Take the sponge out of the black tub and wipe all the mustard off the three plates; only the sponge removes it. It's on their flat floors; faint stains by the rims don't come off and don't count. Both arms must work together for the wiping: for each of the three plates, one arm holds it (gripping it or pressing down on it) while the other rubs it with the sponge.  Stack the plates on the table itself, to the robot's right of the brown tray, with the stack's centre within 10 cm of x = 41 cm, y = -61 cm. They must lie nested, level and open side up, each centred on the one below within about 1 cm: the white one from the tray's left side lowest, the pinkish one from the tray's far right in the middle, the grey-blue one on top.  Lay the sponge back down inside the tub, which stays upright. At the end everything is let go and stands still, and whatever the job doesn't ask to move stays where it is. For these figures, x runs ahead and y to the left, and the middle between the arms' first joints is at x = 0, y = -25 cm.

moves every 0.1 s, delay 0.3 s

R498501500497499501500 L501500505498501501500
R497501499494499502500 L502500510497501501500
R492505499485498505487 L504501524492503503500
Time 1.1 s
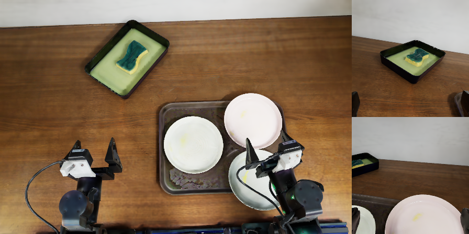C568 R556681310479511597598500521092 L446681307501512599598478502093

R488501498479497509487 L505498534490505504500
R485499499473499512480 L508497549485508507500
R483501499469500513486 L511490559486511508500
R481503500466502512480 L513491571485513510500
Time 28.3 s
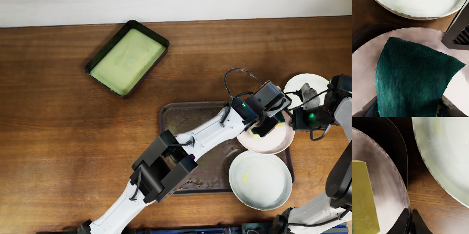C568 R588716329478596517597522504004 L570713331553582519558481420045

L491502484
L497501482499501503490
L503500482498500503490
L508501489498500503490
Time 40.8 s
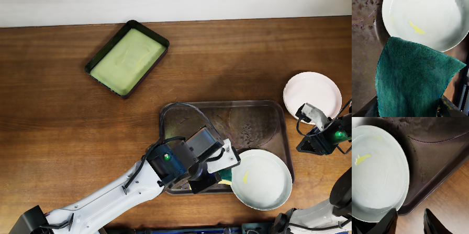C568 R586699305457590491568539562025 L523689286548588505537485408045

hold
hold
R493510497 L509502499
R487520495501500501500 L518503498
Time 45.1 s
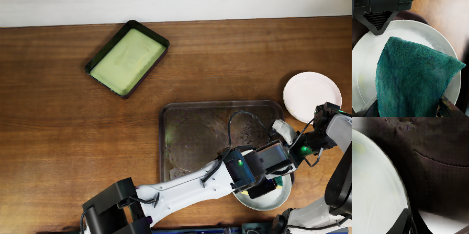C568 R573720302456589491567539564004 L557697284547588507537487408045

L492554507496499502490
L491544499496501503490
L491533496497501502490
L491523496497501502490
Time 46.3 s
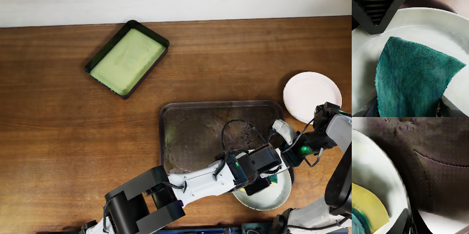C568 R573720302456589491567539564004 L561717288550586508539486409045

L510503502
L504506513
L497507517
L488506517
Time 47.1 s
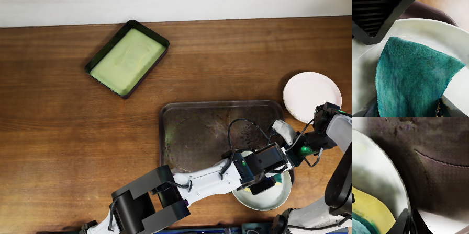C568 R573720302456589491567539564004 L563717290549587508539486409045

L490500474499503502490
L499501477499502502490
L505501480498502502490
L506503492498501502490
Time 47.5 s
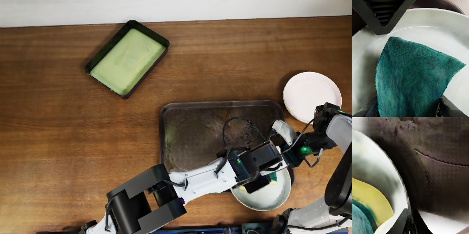C568 R573721301456589491567539563004 L560717289548587508539487409045

L509504502
L504507513
L497507517
L487507515498501502490
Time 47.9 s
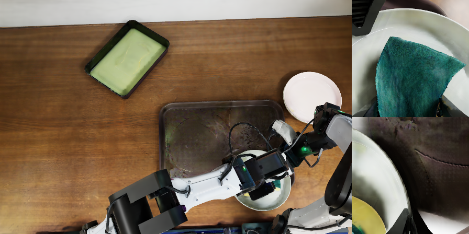C568 R573721301456589491567539563004 L563717285547588507538487408045

L481507514498501502490
L480505502499502502490
L480504490499502502490
L486502483499502502490
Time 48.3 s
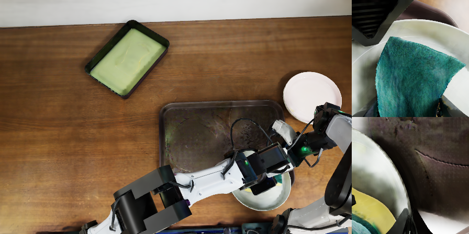C568 R573721301456589491567539563004 L563717289547588507539487409045

L493502481498502503490
L495494485499501502490
L495486487
L494468489
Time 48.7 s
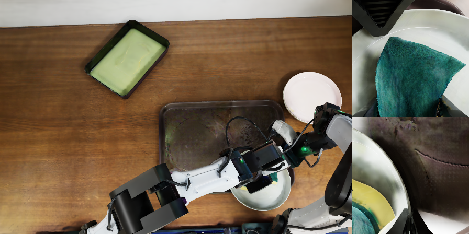C568 R573721301456589491567539563004 L561718289546588507539487409045

L494452492
L490436493501501496490
L489423494503500492490
L489429495503500491490
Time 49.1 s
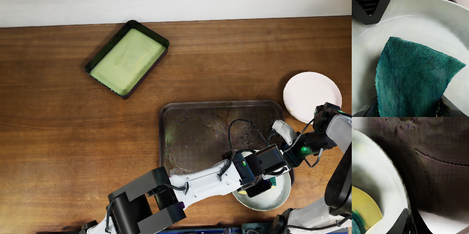C568 R573721301456589491567539563004 L558716286541591505539488409045

L491441496503500491490
L495464497502500494490
L496481498501500496490
L499487499501500497490
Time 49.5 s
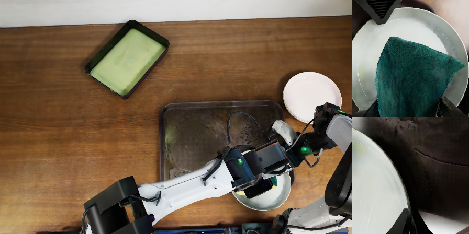C568 R573721301456589491567539563004 L554697284543590506539488409045

L499488499501500497490
L499488499501500497490
L499488499500500497490
L499488499
L499492499
L499496499
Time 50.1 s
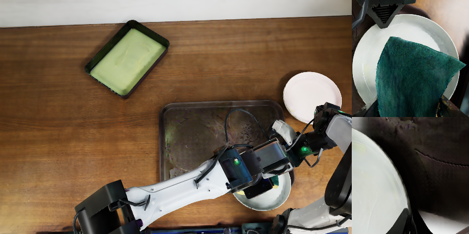C568 R573721301456589491567539563004 L553693284544589507539488409045

hold
hold
hold
hold
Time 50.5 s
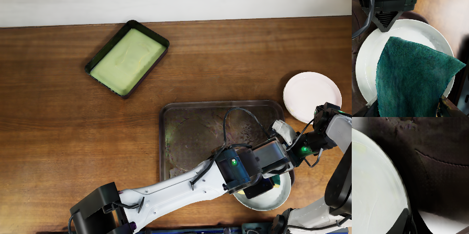C568 R573721301456589491567539563004 L553690284546588508539488409045

hold
hold
hold
R500494502501500500497 L495502506501499500490
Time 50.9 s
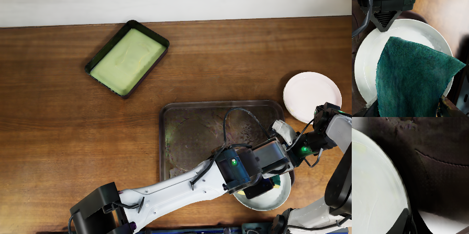C568 R573721301456589491567539563004 L553690283547588507538487408045

R500489504502500500497 L490502511501498500490
R502473507506500499497 L476504526501494501490
R502458510510501499497 L463507542502490502490
R511454519513507500497 L451509557503487502490
R521457526513513501497 L445510563503487502490
R538472537508522503497 L442511565504487503490
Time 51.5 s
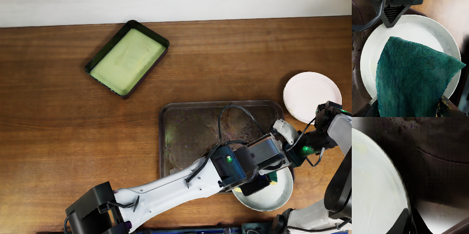C568 R573717302458590492566536565004 L549690287547588509542487410045

R548482546505529504497 L442511564504488503490
R556492553502535506497 L442512562503488503490
R558498553499538507497 L442512562503488503490
R560499556500540507497 L443513563503488503490
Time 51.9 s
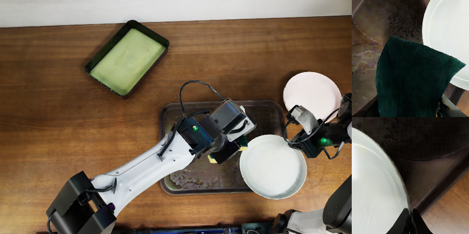C568 R584705311463592509575524562004 L532691309543588519559489420045

R561498557500541507497 L444515563503489503490
R559499555500539508497 L446516566502489503490
R558501553500538509497 L447514569502489503490
R550505546500532509497 L447512570503488502490
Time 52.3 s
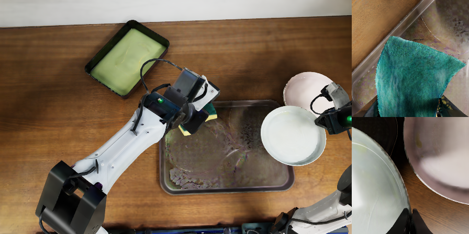C568 R606704328470593523592522534004 L512692330537588530573492432045

R543507539500526508497 L446513569503488502490
R528507527500519508497 L444514568502488503490
R518506518500514507497 L444515569502487503490
R508504509499510507497 L443516567501487503490
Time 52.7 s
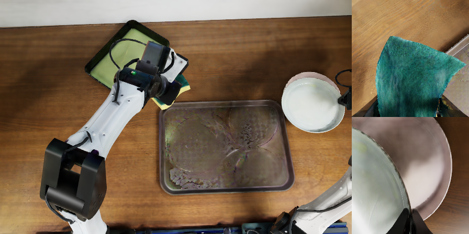C568 R626705345478592533597522504004 L493694353530587538584495445045

R503502505500507506497 L442517567501486503490
R501502502500506506497 L445517562501487504490
R500503501500505506497 L448518556501487504490
R499503501499505506497 L461517541500490504490
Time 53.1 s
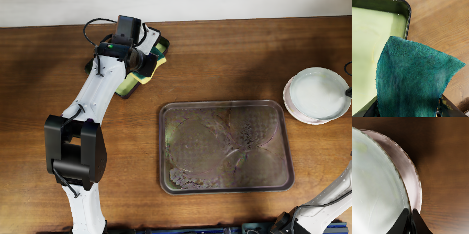C568 R632706351480591535597523494004 L475695375523586545591497460045

R499503501500505506497 L471517529500492503490
R499502502500504505497 L482516516499495502490
R499501502501502504497 L488515509498497502490
R498500502 L490515505498498502490
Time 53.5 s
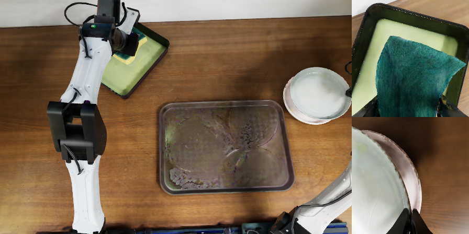C568 R632706350480592534597525492004 L461696392516586549596499470045

R498500501 L491516505498498502490
L491518504498498502490
L491518504498498502490
L492516503498498502490
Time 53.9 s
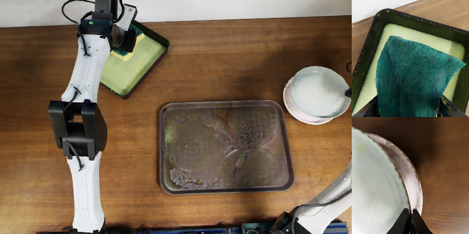C568 R632707351477591535595528490004 L460695394515585550596499472045

L494510502
L497502502
L499497502
L500497501
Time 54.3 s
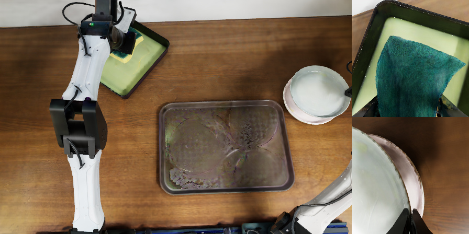C568 R632707351477590536595529490004 L458700395514587548596499473045

L500497501
L501498501
L501499500
hold
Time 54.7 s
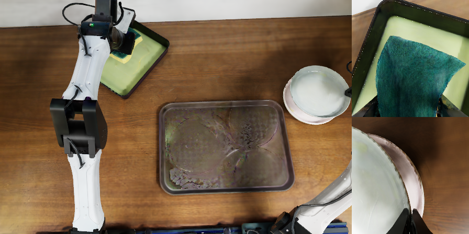C568 R632707351477590536595529490004 L458700395513587548596500474045

R499505500 L501512499
R499510501501500501497 L502525498
R497518502 L502547492497500500490
R495525500501500503497 L502558487495500500490
R494524499500500503497 L502546488496500500490
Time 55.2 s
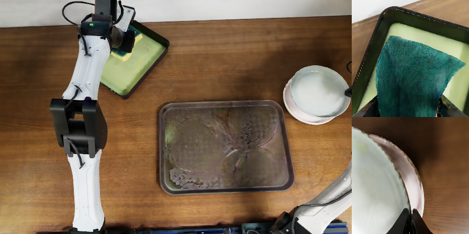C568 R632707351477590536595528490004 L458701397513585552596501474045

R494519498499500503497 L502535488495500500490
R495511498 L502523490495500500490
R496507499 L502518491496500500490
R496506499 L502518491496500500490
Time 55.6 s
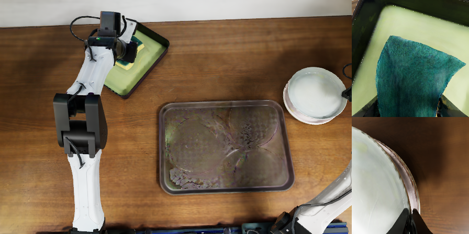C568 R632712352477590538595529491004 L458714397513585552597501474045

R496506499 L502518490495500500490
R496505499 L502517490495500500490
R496505499 L502517490495500500490
R497504499 L502515491496500500490
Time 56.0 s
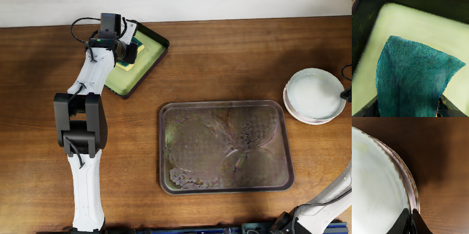C568 R632713352477590538595529491004 L458715397513584552597501474045

R498503500 L502510494
R498502500 L502505497
R499502500 L502501500
hold
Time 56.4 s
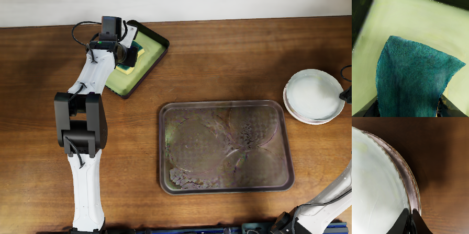C568 R632714352476589538595530491004 L458718395513586549597500474045

hold
hold
hold
hold
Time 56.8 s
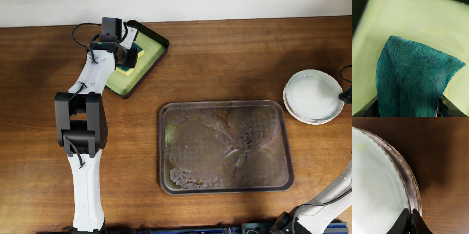C568 R631714351475589537595530490004 L458719394513586549597500474045

R499499501500500500522 L500500500500500500536
R499499501500500500522 L500500500500500500536
R500500500500500500515 L500500500500500500522
hold
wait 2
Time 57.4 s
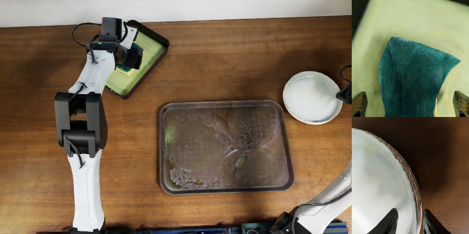C568 R631714352475589538595531490024 L458719394513586549597500474079

R503495501 L500488500
R506490502 L500476500
R510472503500500499507 L500449501
R515456503501500498507 L501420508504500500500
R517440503503500497523 L501414514508500500500
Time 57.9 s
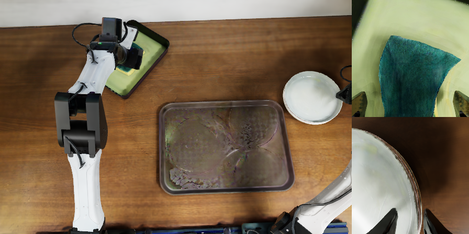C568 R631714351475589537594531490025 L458719393513587547597500474079

R518433500504500496520 L501423515510500499500
R514446499503499496518 L500452508507500500500
R511461500503499497510 L500473505504500500500
R507482500502498498505 L500486502
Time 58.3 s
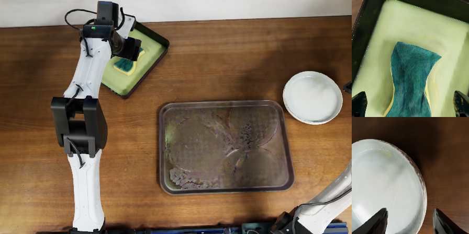C568 R633700352473589536594533488046 L457703393512589545597499474079

R506494499 L500488503
R505498499 L500489503
R505497499 L500490503
R504495499 L500491503
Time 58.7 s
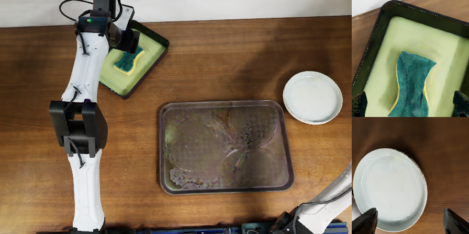C568 R635688352475589538594531489060 L457696394512587547597500474079

R504495498 L500495502
R504496498
R502497499
R501498500
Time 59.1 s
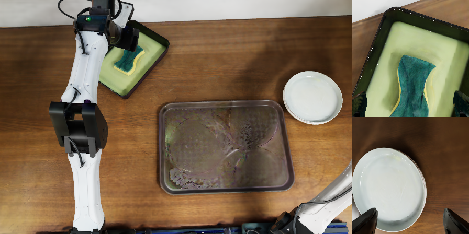C568 R635688352475589537594531489060 L457694395512587549597500474079

hold
hold
hold
hold
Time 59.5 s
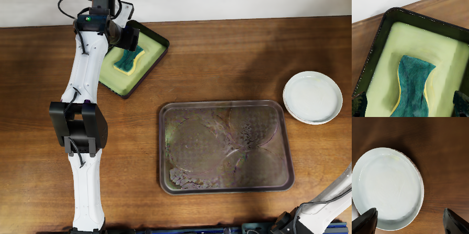C568 R636688351475589538595530490060 L457694395512587548597500474079

hold
hold
hold
hold
